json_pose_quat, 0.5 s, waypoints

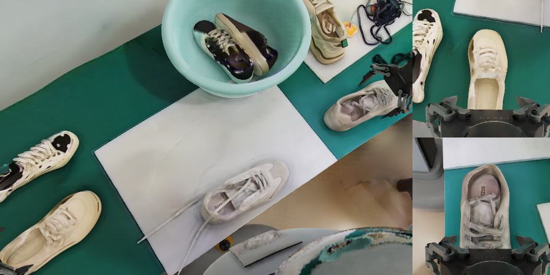R 322 -486 26, -3 39 -92, 100 8 0, 103. L 293 439 105, 12 -28 -95, -93 -37 -1, 102. Camera 126 66 952, 28 -11 -95, -37 -93 0
{"right": {"position": [0.322, -0.486, 0.026], "rotation": [0.144, -0.665, -0.720, -0.135], "gripper": 0.103}, "left": {"position": [0.293, 0.439, 0.105], "rotation": [0.085, 0.817, -0.556, 0.129], "gripper": 0.102}}

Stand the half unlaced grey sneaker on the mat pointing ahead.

{"right": {"position": [0.320, -0.491, 0.101], "rotation": [0.103, -0.669, -0.731, -0.092]}, "left": {"rotation": [0.084, 0.817, -0.555, 0.129], "gripper": 0.103}}
